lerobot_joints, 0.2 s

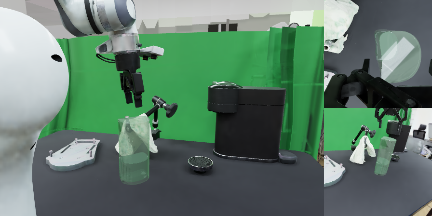R joints -5 -7 14 -137 -6 132 -125, 486 49 256, 6 -10 -99, -70 -71 3, 83. Camera -127 -261 388, 92 33 -20, 33 -94 0
{"j1.pos": -5.5, "j2.pos": -7.2, "j3.pos": 13.5, "j4.pos": -137.2, "j5.pos": -5.7, "j6.pos": 132.3, "j7.pos": -124.5, "grip.pos": 100}

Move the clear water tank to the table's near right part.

{"j1.pos": -4.3, "j2.pos": -10.0, "j3.pos": 12.9, "j4.pos": -139.9, "j5.pos": -0.6, "j6.pos": 131.6, "j7.pos": -129.8, "grip.pos": 99}
